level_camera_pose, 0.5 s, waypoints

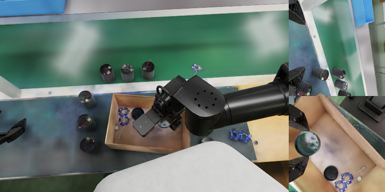R 77 707 191, 1 100 0, -67 0 74, 58. L -448 643 194, 21 60 77, 96 2 -28, 92. Camera 861, 0 93 38, 100 0 0
R519677298501600500433500574058 L388661298521560577596502472092

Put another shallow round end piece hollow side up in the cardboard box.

R519698298501600500433501574051
